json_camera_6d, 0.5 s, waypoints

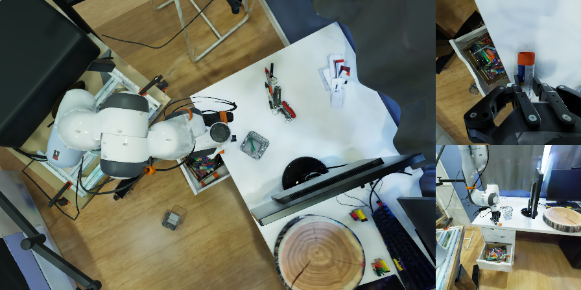R 10 -14 1476, 0 8 100, 99 -10 1, 27. Camera 1489, -1 -8 -100
{"arm": {"position": [0.010, -0.014, 1.476], "rotation": [-0.103, -0.991, 0.080, 0.995, -0.103, 0.005], "gripper": 0.027}}

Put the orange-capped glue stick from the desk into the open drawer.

{"arm": {"position": [-0.003, -0.011, 1.441], "rotation": [-0.164, -0.983, 0.081, 0.987, -0.163, 0.008], "gripper": 0.000}}
